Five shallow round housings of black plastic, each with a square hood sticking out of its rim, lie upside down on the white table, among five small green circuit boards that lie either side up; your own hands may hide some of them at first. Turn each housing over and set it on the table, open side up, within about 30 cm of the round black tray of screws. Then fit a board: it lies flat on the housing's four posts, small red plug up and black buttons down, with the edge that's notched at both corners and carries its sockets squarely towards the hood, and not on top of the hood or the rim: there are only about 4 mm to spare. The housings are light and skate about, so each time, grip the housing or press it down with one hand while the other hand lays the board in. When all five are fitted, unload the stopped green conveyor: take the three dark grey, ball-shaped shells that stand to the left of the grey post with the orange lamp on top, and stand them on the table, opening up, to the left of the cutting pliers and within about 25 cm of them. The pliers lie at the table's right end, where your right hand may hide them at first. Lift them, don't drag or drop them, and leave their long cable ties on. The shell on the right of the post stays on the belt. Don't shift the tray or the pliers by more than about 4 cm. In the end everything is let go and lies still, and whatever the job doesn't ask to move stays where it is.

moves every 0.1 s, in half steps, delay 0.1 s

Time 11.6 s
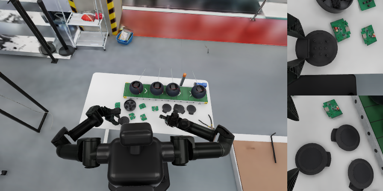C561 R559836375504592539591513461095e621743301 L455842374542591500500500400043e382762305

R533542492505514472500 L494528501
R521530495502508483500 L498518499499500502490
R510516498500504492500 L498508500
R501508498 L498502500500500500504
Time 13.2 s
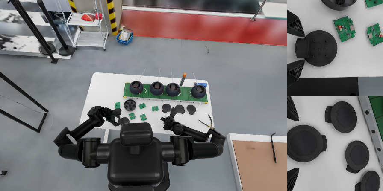C561 R565847376520589540589500455095e616754302 L454845373541591500501499400054e383763305

R509536518 L503456503507502494500
R505522513 L511438503514506490500
R502508508502498500486 L529444501528512480500
R501500504502498500486 L547454498538516472500
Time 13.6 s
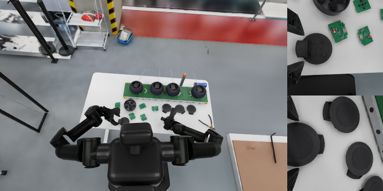C561 R566852378520589541590500456093e614756303 L458834375549587509496512401058e379759301

R500498500500500500488 L546464488538518472500
R500498500500500500493 L549464490538518472500
R500498502500500500493 L537474491529514476500
R500498502500500500493 L523484494521508484500
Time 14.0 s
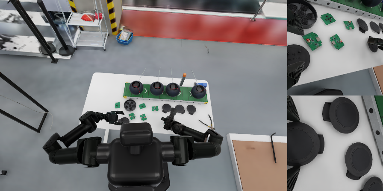C561 R566852378520589541590500456089e614757303 L468826374568570523489540409058e375755293

L510494499511504493500
hold
hold
hold
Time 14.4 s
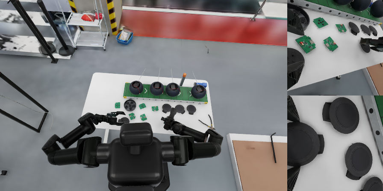C561 R566852378520589541590500456089e614756303 L469825374570567525489545411058e374755292

hold
R498486499499498502490 L508494500505502497500
R496474499 L515490500511504493500
R481450499494490518490 L527482499519508485500
R463436491488482534490 L537474499526510479500
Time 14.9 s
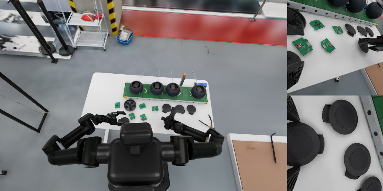C561 R563848376512592537591505460089e617751303 L473822374575560528489553416058e375756291

R458422498486474543490 L543474497528512478500
R445422494482468552490 L545472497529514478500
R448420499483470554490 L545470497529512476500
R451424500482470552490 L545470499531512476500
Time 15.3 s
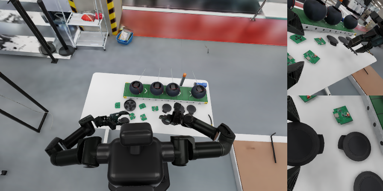C561 R549832372468592521591536478089e622738304 L482815374587539531492572431058e378761291

R448428499480470553490 L545470499531514477500
R444428500479472555490 L546468501529514478500
R440428501479472557490 L544466503531512476500
R438428501479470557490 L546466503531512476500
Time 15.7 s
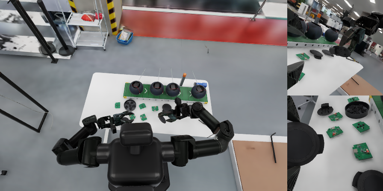C561 R537816368431572494572568490089e617742313 L492808373595516528500588452058e385769295

R436430500479470557490 L546468503531514476500
R434430498478470557490 L546464503531514476500
R436432500479472555490 L543468506529512478500
R440424491478466557490e427458610 L542468504529512478500
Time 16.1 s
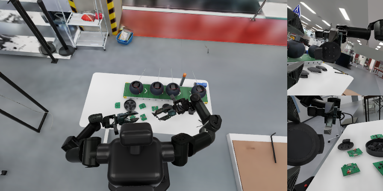C561 R525804366413541472545589491089e606749329 L501801372598493519512595473058e395776301

R449430486478466551490e429468595 L532474504521508484500
R457432486479468547490e431472584 L521482503512506491500
R471446493484476533490e446476563 L508492500505502495500
R485464498489482521490e461482543 L504496501
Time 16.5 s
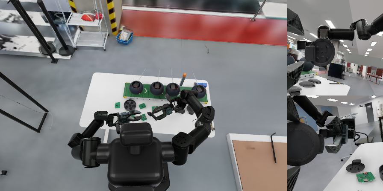C561 R518796364411517458525596487089e599746339 L506797373598484513518597482058e400779306

R496484499496490507490e479490522
hold
hold
hold
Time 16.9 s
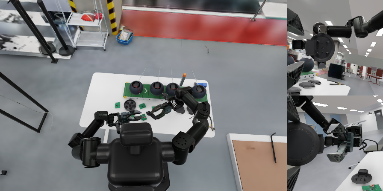C561 R518794364412514454522597487089e596744343 L506797373598484514519597482058e401779307

hold
L511498501
L522496505
L539492507499500502500
L548488510497498503500
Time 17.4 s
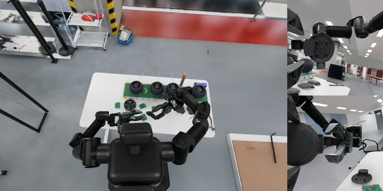C561 R518794364412514454522597487089e596744343 L510797374598484515518597481058e403780307

L538488505
L525494502
L511500501500500500478
L502500501500500500478
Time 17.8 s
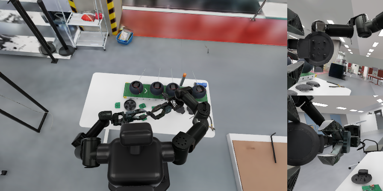C561 R518794364412514454522597487089e596744343 L516795374598484515519596480053e405781307

L499502502500500502484
L498500500500500500493
L498500500500500500493
L498500500500500500493
R500502500500500500514
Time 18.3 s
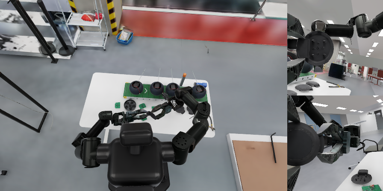C561 R517794364412514454522597486089e596744343 L516795374598484515519596480043e406781307

hold
R507500504500500500506
R515498509e501476510 L497502497498500500490
R532506521502504493500e507464511 L496514493485494504490
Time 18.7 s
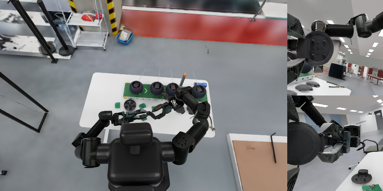C561 R518793365412513454521597486095e596742343 L516795374598484515519596480043e405781305

R551516530506508484500 L498528490473488509504
R552530540513516472500 L502544485459480510500
R544544544517522461500 L505552486447474511490
R541544547519526460500 L510560481441472513490
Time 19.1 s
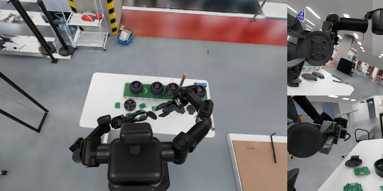C561 R528800372413534465540591491095e601737341 L516803374595499532516588455043e403782295

R542550545522526457500e550466462 L510558483439472513504
R545556546523528453500e556460453 L510552483439472513500
R550560541520528449500 L513548484441470513490
R544556536519526452500 L515546486443470511490e561522439
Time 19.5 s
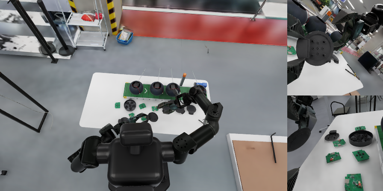C561 R537812383426566490567574494095e610732333 L517817373584529547520563425043e407785280

R539552531520524456500 L515546486443472511504e579526453
R535550532520522458500 L512546491441470511500
R534550528518522458500 L515544492443470511490
R532552529518524458500 L520542491443470511490
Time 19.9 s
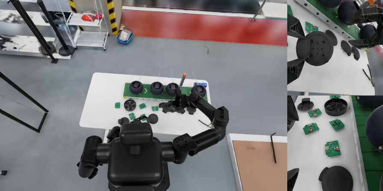C561 R546824393453587514587548489095e616730325 L518830370569558544535528410043e422790275

R532554527518524456500 L519542495445472512504
R529556526518522456500 L520540497458478507500e559512568
R525556527518520456500 L514546498469484506490e534504559
R523556525516520459500 L503544503483492506490
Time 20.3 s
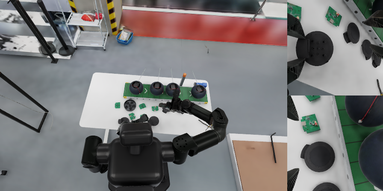C561 R556835402490594534595519476095e615734325 L520841369556576533550501413043e436793282

R521554524517520463500e462558528 L507532502496498501504
R512542514511514472500e468552521 L500524500
R503532505504508484500 L500516498498500500490e485500512
R502514508502504493500 L500506500e485500514
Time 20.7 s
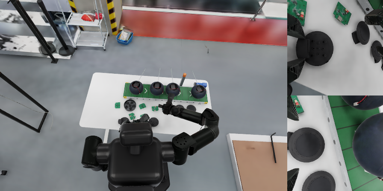C561 R560843406515589542594501466095e609742329 L522846368556576532550499414043e438793285

R499506502 L497500503500500500504
hold
L500500500500500500490
hold
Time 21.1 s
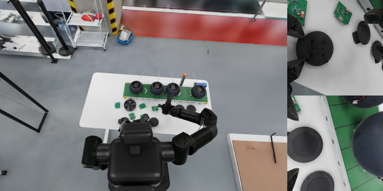C561 R560843406516589542594500465095e608743331 L521846369556577532550499413043e436793286

R501512504 L500500500500500500514
R504520509 L500500500500500500512
R508534515 L498490499500500500514
R509544520 L495478497500500500508e481498515
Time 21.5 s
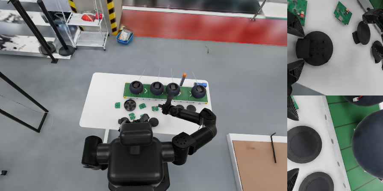C561 R561847409515589543594500465095e607745331 L521845369556577532550499414054e435793286

R508536515 L489458497508504498500e459496510
R504522509 L482442501518510497500
R501510504500500500486 L480450503533518492500
R500502500500500500486 L480462503543524489500
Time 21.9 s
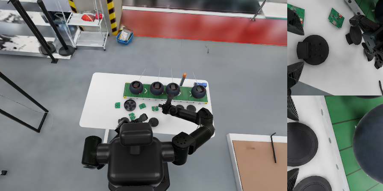C561 R562852411516589542594500465094e604747333 L519834370562569538543510410059e425791285

R498500499500500500488 L468476498543522491500
R498500499500500500493 L473472501545524491500
R498500499500500500493 L477484500533518493500
R498500499500500500493 L480492501524512496500
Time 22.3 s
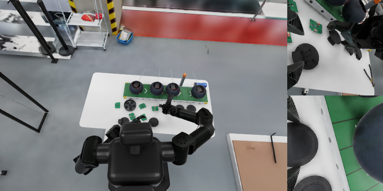C561 R562852411516589542594500465089e604747333 L515828370573551545530535411059e410786279

L490496501512506497500
L492506500
L498502500
hold
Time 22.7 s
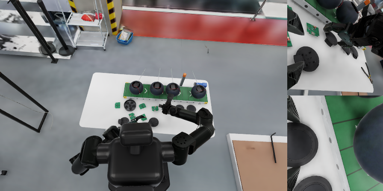C561 R562852411516589542594500465089e605746333 L514827370575547546529539413059e405784278

R498488499500498502490 L497496503504504501500
R493474498501498504490 L495492503510506499500
R480454493501494518490 L491484506521512495500
R461440485498488533490 L489480507531516492500
R449436478498484548490 L484482510533516493500
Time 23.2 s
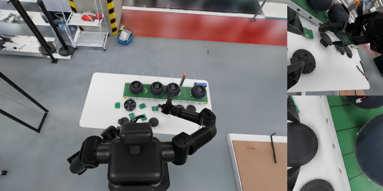C561 R556845407501591541595512471089e609742329 L513823370581537546523551417059e401782280

R433436474498482558490 L485480508535518493500
R437438471498482558490 L486478510536518495500
R435440471498480558490 L486480510536518495500
R437442471498480558490 L487476507535520493500
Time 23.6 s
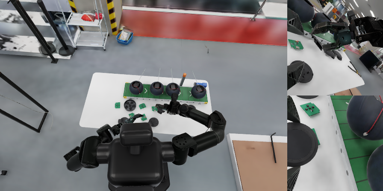C561 R538833400454581536583554485089e616737322 L511817371589519542517571431059e397780286

R439444472496482559490 L485480508535520493500
R438446468496482557490 L488478509535518493500
R436448469496482557490e485530508 L490478511535518493500
R432448468496480559490e476544519 L492474510535520493500
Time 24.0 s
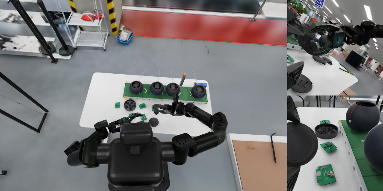C561 R523820392418553523553585494089e615738322 L509812372595504531513586450059e397779295

R432450470496480559490 L490474511535520493500
R434454469495480555490 L491472513535518491500
R437454471495482553490 L493474512533516492500
R453470479497486538490 L496482509524512496500
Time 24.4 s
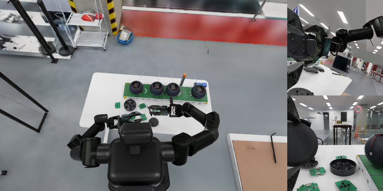C561 R509808385401513509513599497089e609747327 L506806373598491517513595472059e400778305

R469484485498490523490 L498486509516508498500
R489492497499498511490 L501492504508504498500
L502498501
hold
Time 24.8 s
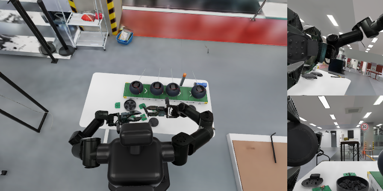C561 R505806382400503504503600497089e604751330 L506804374598489513514597478059e401778310

R503498503
R503498503
hold
hold
hold
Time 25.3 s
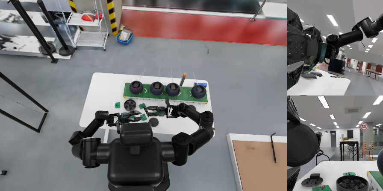C561 R505806383400503505503600497089e604751330 L506804374599489513514597478059e402778310

hold
L513498503
L524496504
L539494507502498500500
L550492510
L542492504
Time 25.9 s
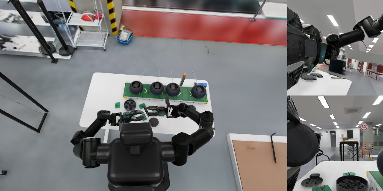C561 R505806383400503505503600497089e604751330 L513804375598489514514597479059e404779311

L528494503502500500500
L511498503502500500477
L502498501500500500477
L499500502500500500483
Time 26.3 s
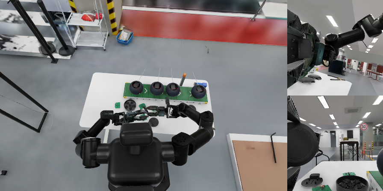C561 R506806383400503505502600496089e604751330 L517803376598488514514597480044e407780311

R497502497 L500502500500500500493
R497502497 L500502500500500500493
R497502497 L500500500500500500493
hold
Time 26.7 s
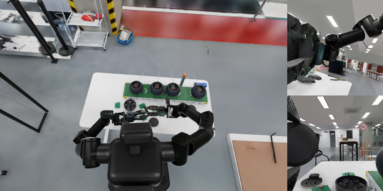C561 R505806383400503505503600497089e604751330 L517803376598488514514597480043e407780312

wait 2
R498500499500498500514
R498500499500498500505
R508500498500500500506 L496500499
R521498503 L494500500498498500490
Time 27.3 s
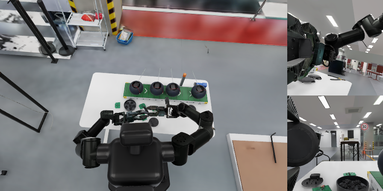C561 R505806382400503504503600497093e604750330 L517803376598488514514597480043e406780311

R536504503495502495500 L469512502490496511490
R542512504489504490500 L448524505482492519504
R534520510479512481500 L419536515470488528500
R517528510469514475500 L405544516460486537490
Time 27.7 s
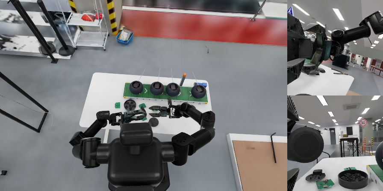C561 R511809383401512508511599487095e607748329 L508807377598503519503594466043e398776307

R505530505466514474495 L396548521457484542490
R501532506465514470495 L399546518457486540504
R501532504465514470493 L401546517457486540500
R500532506465514470494 L400544520457484542490
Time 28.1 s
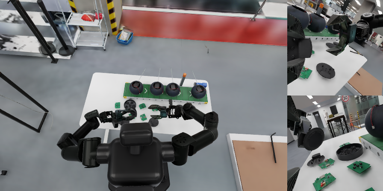C561 R511817384408537511529587460091e610745327 L486819381589541522482574436043e386767302

R499532504463514470493 L400540521459486540490
R497530505466514472495 L401538525459486540504e485476512
R497530505466514472494e498506499 L398540528459484541500
R495530503465514470495e491542482 L402534529460484539500
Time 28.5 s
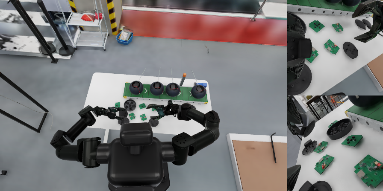C561 R512826385421561507542563435084e610746326 L465829385569572512472541413043e381761305

R489528505464514472500 L402536529459484540490
R485524504465516476500 L406538528459484540490
R486524510465518476500 L426540525469488531504
R485526508464516474500 L446544522479492522500
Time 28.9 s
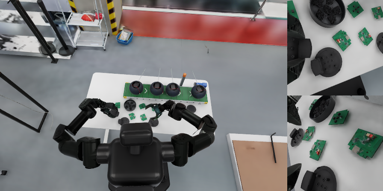C561 R512834385438579495546531417081e604756325 L445838389546588494475507403043e385761314

R485526508467514475500 L469544510488496511500
R490526509469514475500 L489536505497498505490
R493518512479510481495e443536521 L496524501
R492512508486506487495e452538506 L500514502498500500504
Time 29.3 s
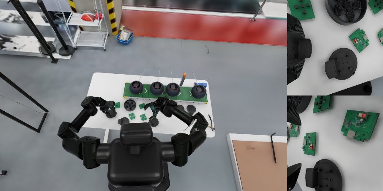C561 R510839386453587482542504409080e594762331 L441846390541591490477500403043e388762318

R493506506493506496500 L499506502
R497502505 L499502502500498500490
R503500505
L499502502502500500504
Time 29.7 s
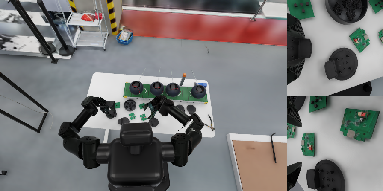C561 R510840386455587480540499408076e589766331 L442846390541590489477499403043e389763319

hold
L498502500500498502490
hold
L498502500502500500504
